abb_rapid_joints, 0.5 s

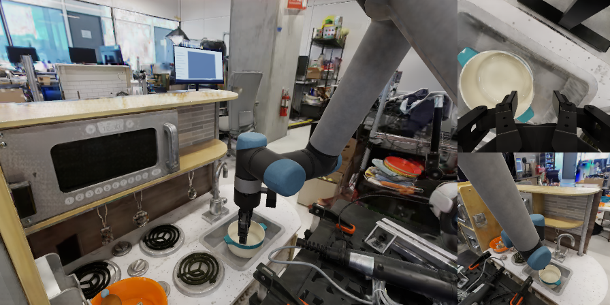R joints -199 -45 116 -161 -90 130, 542 -46 109, -1 0 -100, -51 86 0, 46. Camera 234 393 572, 61 -70 -37, -74 -67 5
MoveAbsJ [-199.0,-45.2,116.0,-160.6,-90.2,130.4], vmax, fine, tool0;
g_MoveTo 46.0;

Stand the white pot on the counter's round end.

MoveAbsJ [-199.2,-42.7,115.3,-162.3,-90.2,129.7], vmax, fine, tool0;
g_MoveTo 30.1;
